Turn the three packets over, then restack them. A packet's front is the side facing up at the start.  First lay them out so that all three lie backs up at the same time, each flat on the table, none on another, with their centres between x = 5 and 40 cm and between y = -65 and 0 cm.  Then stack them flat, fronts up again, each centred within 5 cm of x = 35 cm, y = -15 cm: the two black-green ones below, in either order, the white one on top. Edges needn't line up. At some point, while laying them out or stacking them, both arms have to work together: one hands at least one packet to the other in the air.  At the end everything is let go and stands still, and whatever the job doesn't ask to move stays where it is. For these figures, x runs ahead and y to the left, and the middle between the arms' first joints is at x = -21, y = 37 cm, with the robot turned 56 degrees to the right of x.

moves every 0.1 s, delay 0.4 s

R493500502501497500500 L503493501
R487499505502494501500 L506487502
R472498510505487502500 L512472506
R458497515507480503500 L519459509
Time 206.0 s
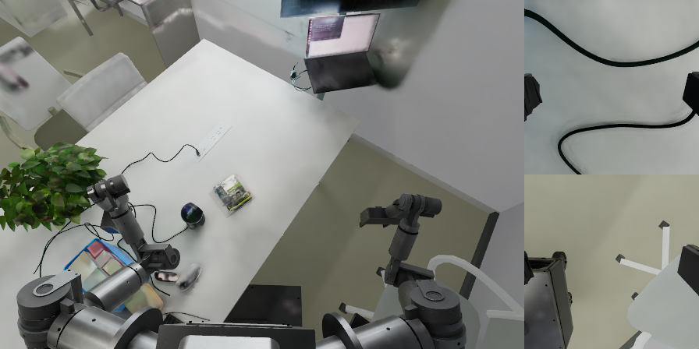C563 R623816343498600503600502500096e630799288 L357816348498600499499501600096e396792305

R449497519509477503500 L525453513e522467529
R443497523512475503500 L530449516e528460529
R440496523513474503500e486502502 L538459522
R441496521513475502500e488501501 L542471526
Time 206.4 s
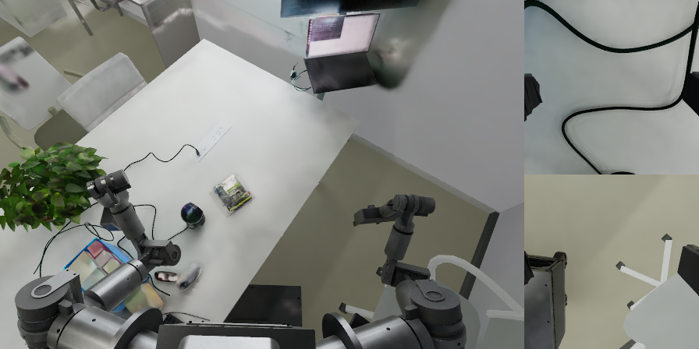C563 R612815346494599509598505519096e626800288 L362805350498600498499502600096e399786310

R441497518514475501500 L548482530
R438496516516475501500 L554491535
R437496513517476499500 L556495535
R438497510516477498500 L556496534
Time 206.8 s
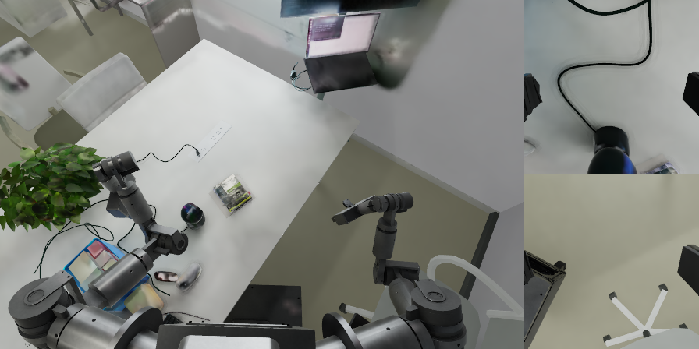C563 R586813357483595524583501556096e618801289 L377787359498600499499501600096e410772319

R437497507518476497500 L556500535502503499500
R437496504520476496500 L556503534503506499500
R438496498521476494500 L554510531505509498500
R437496495523476493500 L554516531508512497500e503503494
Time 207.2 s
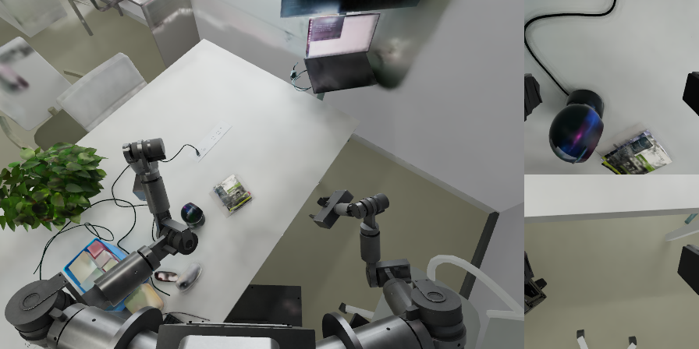C563 R558811363471587539557483581096e613802287 L400785375498600499499501600096e423761319

R438497494525476491500 L552522528510515496500e499513491
R438497493527477490500 L550527527512518496500
R437496499527479490500 L553529526513520495500
R437496504526481489500 L553530525513520495500
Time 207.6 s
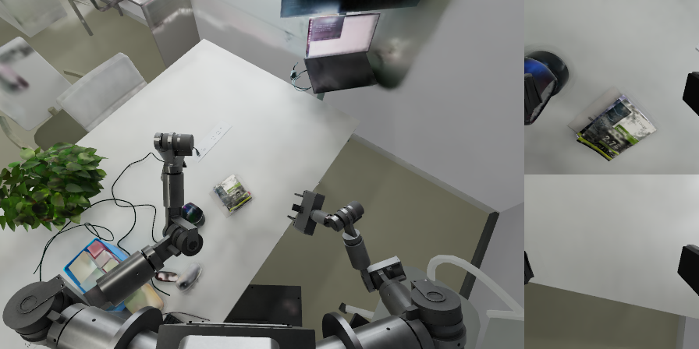C563 R530809363459574554522451584096e609804284 L425789390502600508512491599096e429757317

R445496506523485489500 L545527522511517496500e489517496
R451497506521488490500 L540524520510515497500e484516501
R467498503514492494500 L524517513506510499500
R481499502507496497500 L514511506503506499500
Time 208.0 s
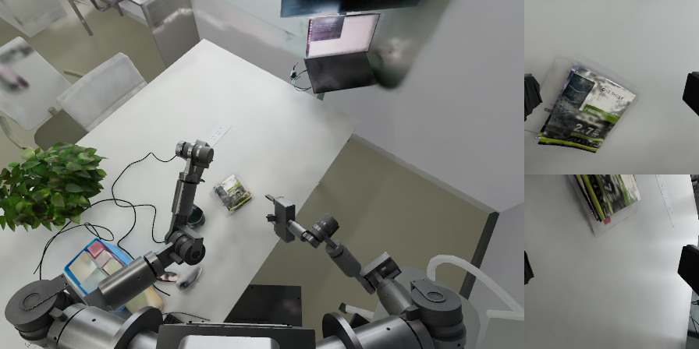C563 R502807362449555567488419557096e606804284 L448801404514595527539470587096e429762312

R491500502503498498500 L507505504502503499500
Le495503502
Le496502502
hold
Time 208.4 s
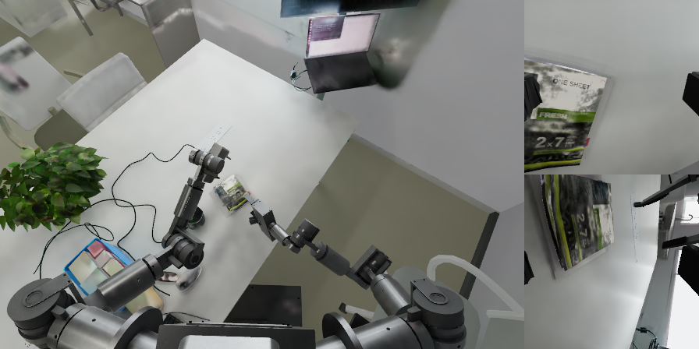C563 R487805364445544571474410536096e601802287 L460808410523591534551459576096e425767312

hold
hold
hold
hold
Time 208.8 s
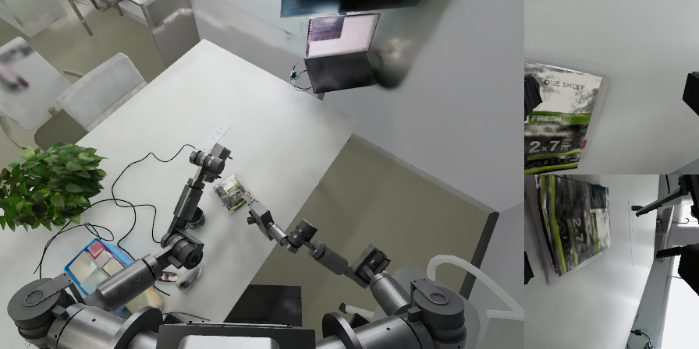C563 R487805364445544571473410535096e600802288 L461809410523591534552459575096e424767312

R499501501 L500509502
R498502502 L501518505499500501500
R495505505 L501523505498500502500
R492507508 L501524506498500501500e487500511
R490508510 L500520504e487502509
R489509511 L497514502499500501500
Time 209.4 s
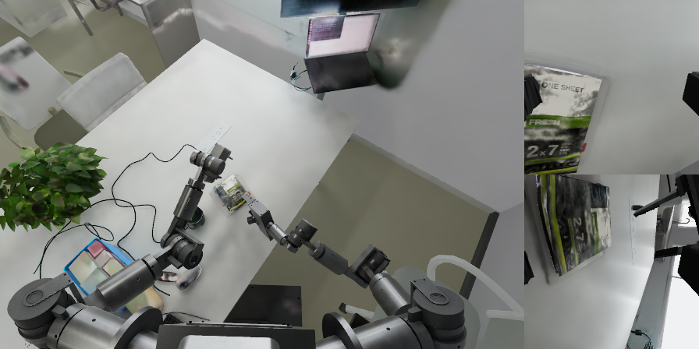C563 R486806365445544571473410535096e600802288 L461813411523592533552460575096e423768312

R488510512 L500509500
R488510512 L500506500
R490508510 L500505500
R492507508 L500505500e492503503
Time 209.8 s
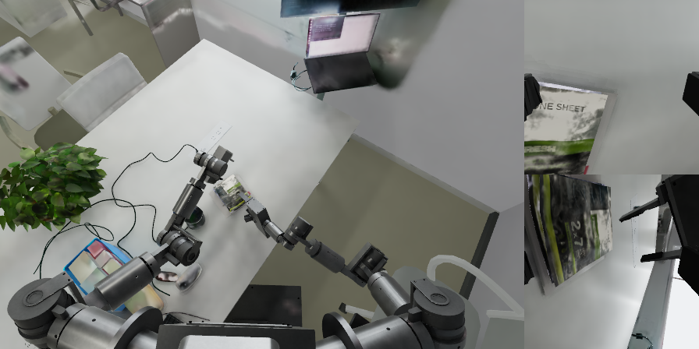C563 R482810369445544571473410535096e597801290 L461821413522593531553462576096e420768315

R494505506 L500504500e491504504
R496503504 L498504500
R498501501 L499502500
hold
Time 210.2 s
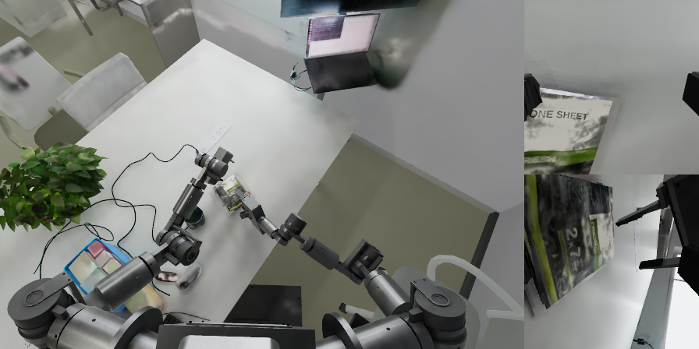C563 R477814374445544571473410535096e594799291 L462823413522593531553462576096e419769315

hold
hold
L500502500
L500503500
